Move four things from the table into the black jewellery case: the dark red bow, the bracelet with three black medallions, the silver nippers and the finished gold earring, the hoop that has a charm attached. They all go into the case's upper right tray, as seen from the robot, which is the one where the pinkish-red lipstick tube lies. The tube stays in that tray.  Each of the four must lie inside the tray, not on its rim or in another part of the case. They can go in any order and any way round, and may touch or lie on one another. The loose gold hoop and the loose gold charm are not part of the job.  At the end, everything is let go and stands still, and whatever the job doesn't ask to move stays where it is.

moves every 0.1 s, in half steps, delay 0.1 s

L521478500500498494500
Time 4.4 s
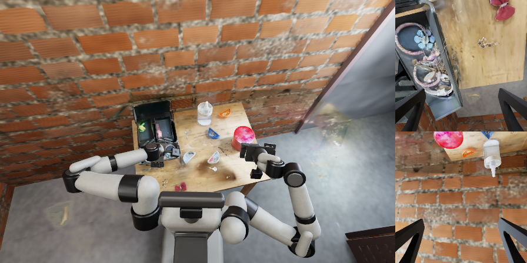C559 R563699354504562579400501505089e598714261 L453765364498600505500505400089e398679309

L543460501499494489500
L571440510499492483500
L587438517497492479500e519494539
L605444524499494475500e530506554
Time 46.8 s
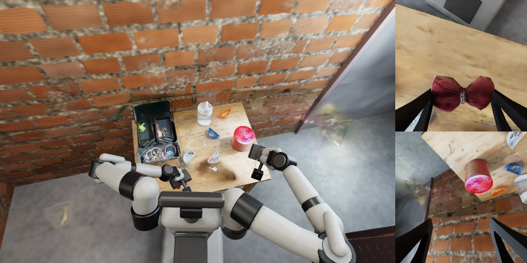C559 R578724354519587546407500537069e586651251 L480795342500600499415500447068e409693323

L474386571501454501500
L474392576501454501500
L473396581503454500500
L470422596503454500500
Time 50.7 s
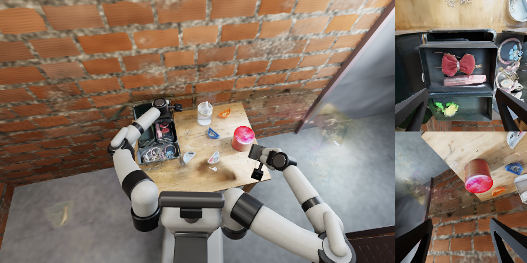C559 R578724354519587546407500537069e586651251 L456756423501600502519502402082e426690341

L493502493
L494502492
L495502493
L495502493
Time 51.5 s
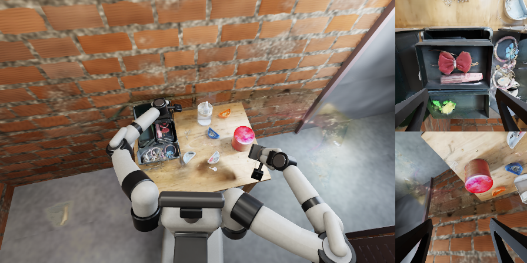C559 R578724354519587546407500537069e586651251 L455756422500600501520501402082e425689340

hold
hold
hold
hold
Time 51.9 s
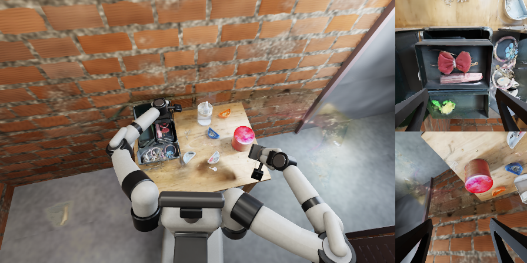C559 R578724354519587546407500537069e586651251 L455756422500600500520500402082e425689340

hold
hold
hold
hold
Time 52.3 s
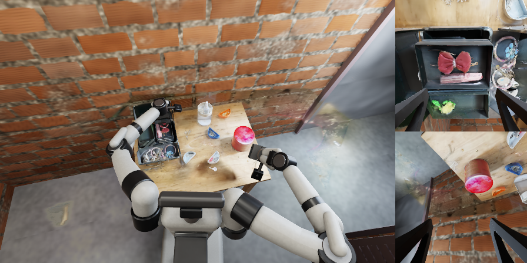C559 R578724354519587546407500537069e586651251 L455756422500600500520500402082e425689340

hold
hold
hold
hold
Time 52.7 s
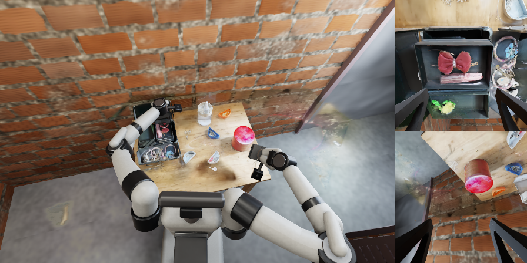C559 R578724354519587546407500537069e586651251 L455756422500600500520500402082e425689340

done
